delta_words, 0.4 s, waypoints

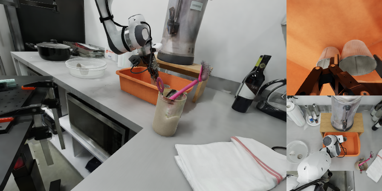R 105 226 737, 45 88 12, -27 1 96, 61. Camera 299, 6 42 91, 99 -14 0

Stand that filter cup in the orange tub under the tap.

R right 6 down 30 away 14 ccw 3 tipright 1 close 40
